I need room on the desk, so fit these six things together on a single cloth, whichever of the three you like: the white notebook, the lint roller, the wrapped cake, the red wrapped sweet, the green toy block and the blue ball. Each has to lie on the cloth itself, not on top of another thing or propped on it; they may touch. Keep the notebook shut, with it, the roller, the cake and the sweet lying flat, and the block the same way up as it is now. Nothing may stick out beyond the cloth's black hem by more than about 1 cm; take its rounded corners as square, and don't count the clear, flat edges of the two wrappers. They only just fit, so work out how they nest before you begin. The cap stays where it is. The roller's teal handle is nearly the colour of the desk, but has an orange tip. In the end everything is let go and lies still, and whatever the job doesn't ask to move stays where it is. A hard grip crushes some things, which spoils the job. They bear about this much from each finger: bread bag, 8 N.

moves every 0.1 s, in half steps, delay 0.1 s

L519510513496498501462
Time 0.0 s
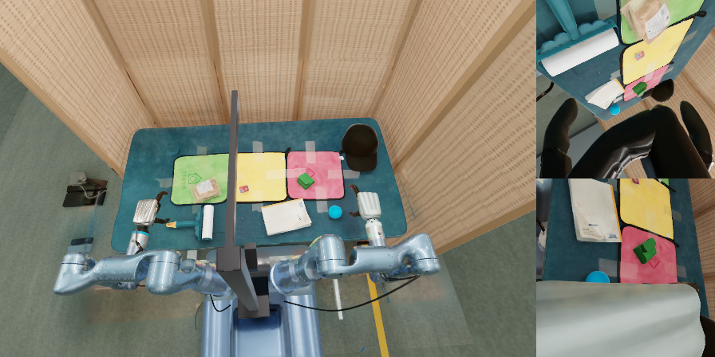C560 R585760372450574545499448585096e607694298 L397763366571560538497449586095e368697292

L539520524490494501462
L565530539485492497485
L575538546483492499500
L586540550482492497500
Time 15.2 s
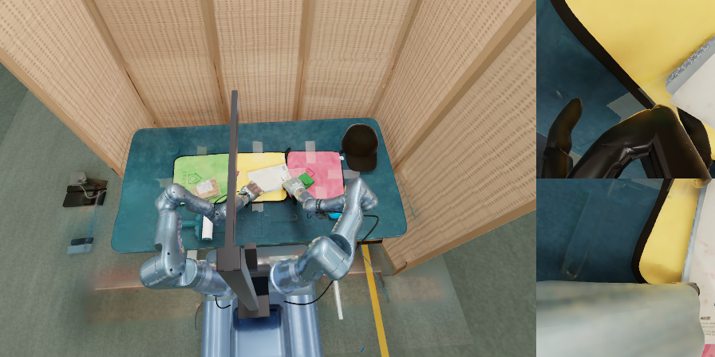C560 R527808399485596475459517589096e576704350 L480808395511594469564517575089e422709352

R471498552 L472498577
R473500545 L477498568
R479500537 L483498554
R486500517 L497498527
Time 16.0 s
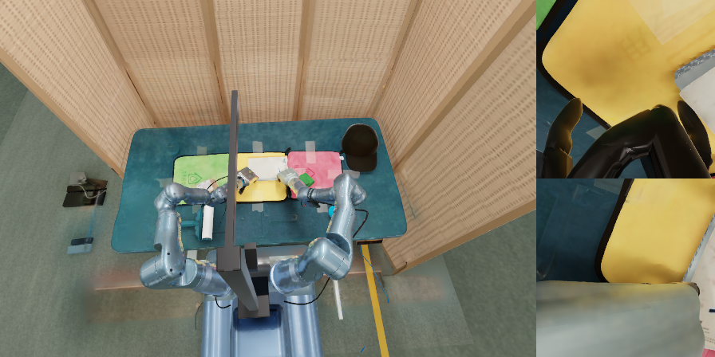C560 R521808410485596475458517589096e569704354 L474808412511595469564517575089e421708353

L504500499
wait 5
R499500508 L500500506
R499500514 L499500514
R500500527 L498500525
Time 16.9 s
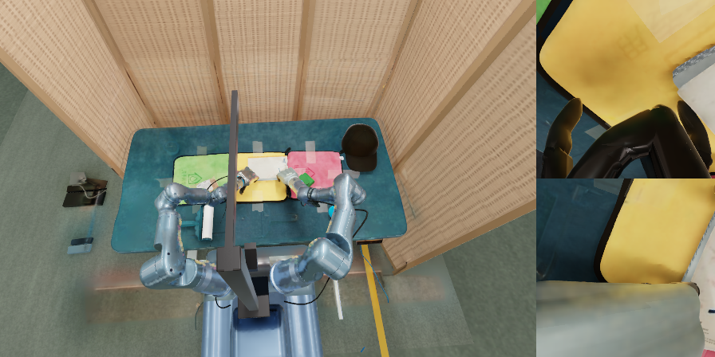C560 R521807411484595475458517589096e568704354 L474808413511594469564517575089e422708353

R498502531 L499500533
R496502532 L499500533
R496502530 L501500531
R497502515 L500500518
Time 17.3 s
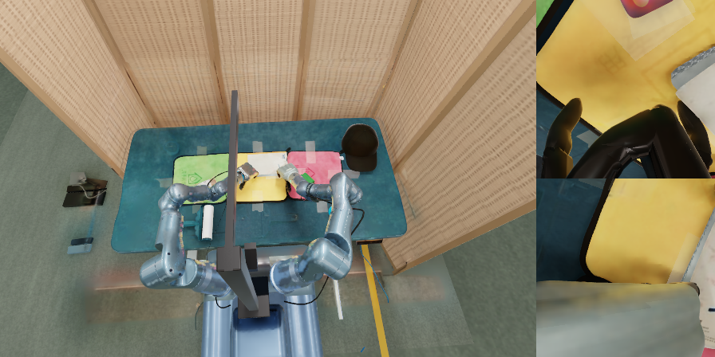C560 R521807418485596475458517589096e566705355 L474808419511595470564517575089e424709353

R498502504 L500500506
hold
hold
hold
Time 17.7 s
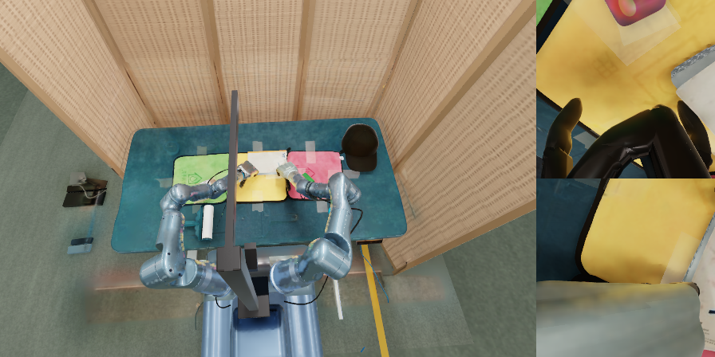C560 R520807419484596475458517589096e565705355 L474807421511595469564517575089e425709353

hold
R500496494 L499494487
R501492489 L500486476
R502490487 L473470481502488499460
R505490490 L444456490504478499460
R515484495503498500491 L420448490506468500471
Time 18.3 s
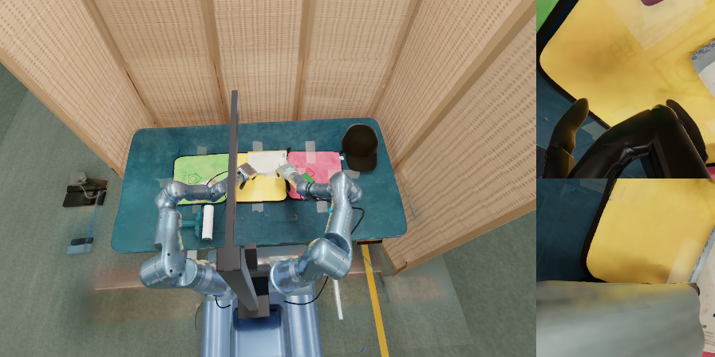C560 R520806417484595474458517589096e566703355 L472804416514594470561516578062e421705353

R523478502504494502491 L412446484506462500493
R528474505504492502500 L408454482507462499500
R527474503504492502500 L407462485507462499500
R530474504505490503500 L411472482506462498500
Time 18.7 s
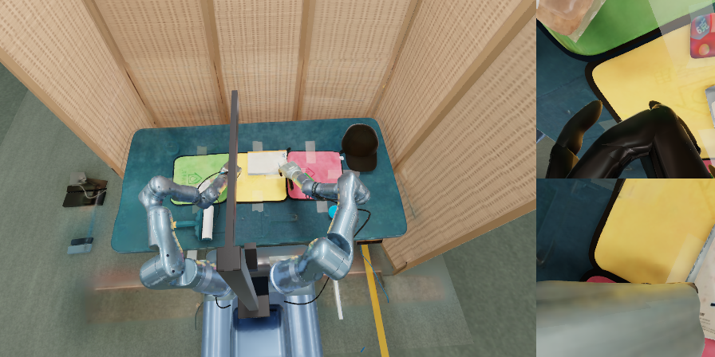C560 R523802417484596476454514588090e572702353 L456794412522595478540512591044e412696352

R536474505505488503500 L412476481506462498500
R542476503505488503500 L411484479507462499500e474494488
R544476505505488503500 L412490481507462499500e478500490
R545482503505488503500 L408498479506462500500
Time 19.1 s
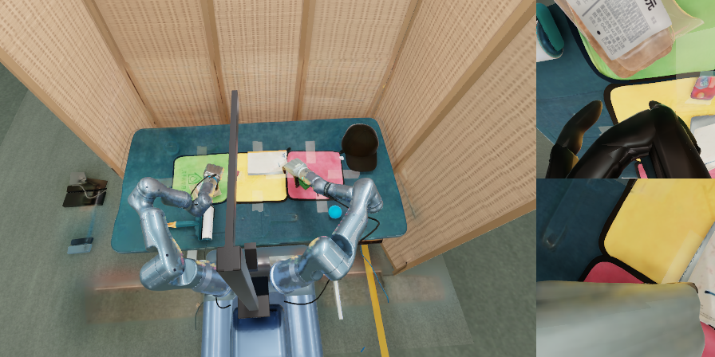C560 R529796417482596478447509584090e582704345 L439790408529595488515507599044e405695350

R544488505505488503500 L408500479506462500500
R543494500504486505500 L409504478507462499500
R540494500505488506500 L412506478506462498500
R536496498504490507500 L414516477504462499500
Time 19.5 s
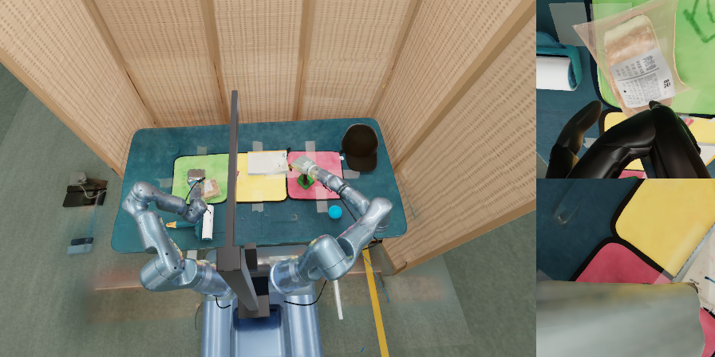C560 R538793419482597481438504579090e589715334 L421791404532595501488503599044e400698347

R527500498502492506500 L415518478504464499500
R523500499502492506500 L424522479504466499500
R523498499502492506500 L430524481504470499500
R514498498501496504500 L463516487503484500500
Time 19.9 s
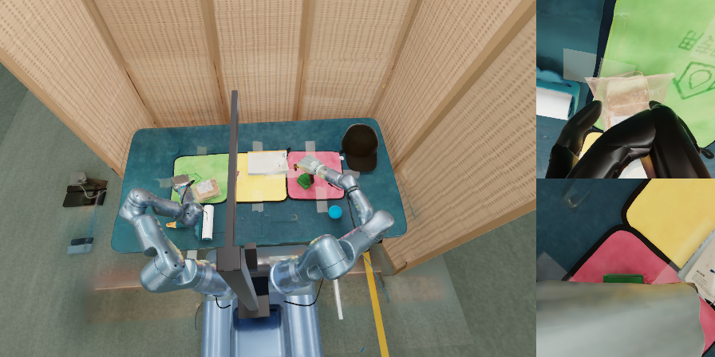C560 R544793419481597483433500574090e589723329 L405795400532594512464500593044e397702344

L485504495
hold
hold
hold
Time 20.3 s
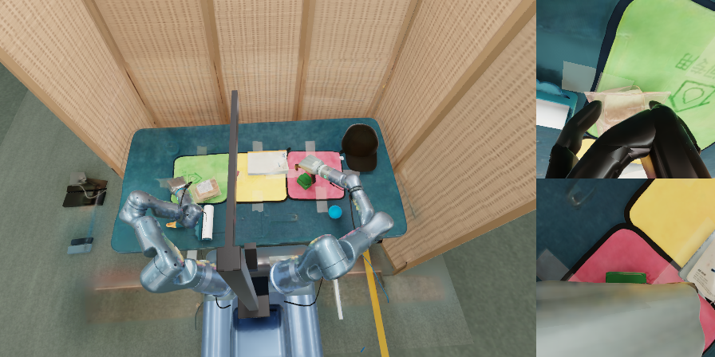C560 R545792419480596483432499573090e588724328 L402796399531594514460500591044e396705343

L501526502
L504552502500498500500
L509564495
L509558498
L511538501
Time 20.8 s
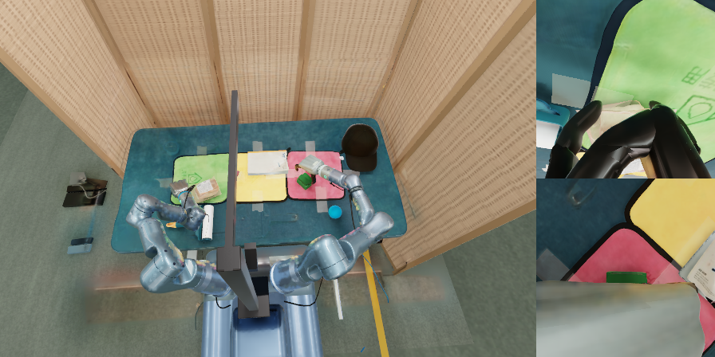C560 R545792419480596483432499573090e588724328 L403805399531594515458499591044e399712343

L515522503
L516508510500504500500
L516504512499508498500
L516500518502512499500
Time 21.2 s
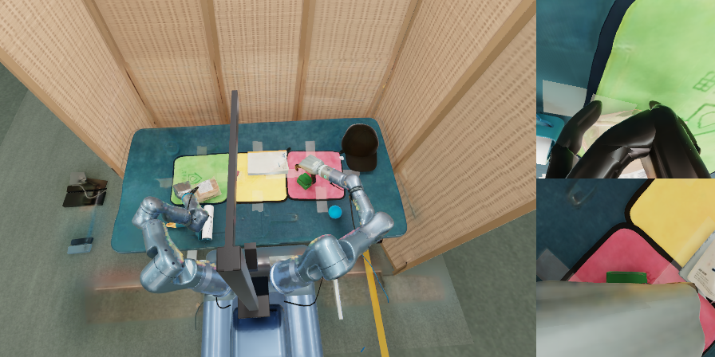C560 R545792419480596483432499573090e588724328 L406809400531594514460500592044e402716343

L513498521502516499500
L519498525502524499500
L522498529500528500500
L528500529499530498500
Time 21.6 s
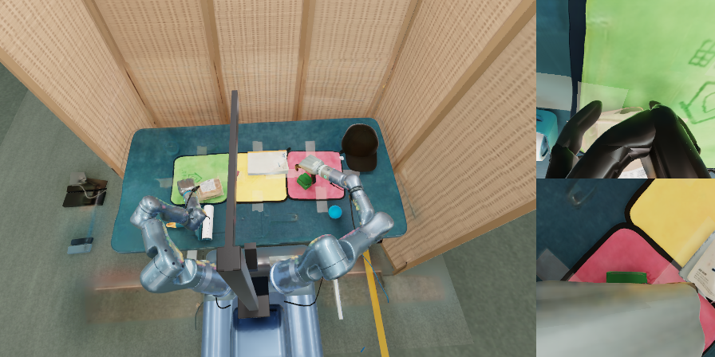C560 R545792419480596483432499573090e588724328 L410809405534594510473499596044e401714343

L533498532500532497500
L540498531500534497500
L546500529500534497500
L555500524500534497500
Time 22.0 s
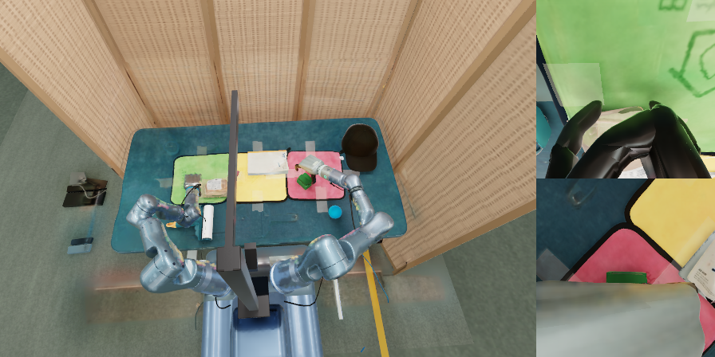C560 R545792419480596483432499573090e588724328 L417809411537593502495500600044e400712343

L561500521500534497500
L568498515499530496500
L574500510499526496500
L581502499499520496500
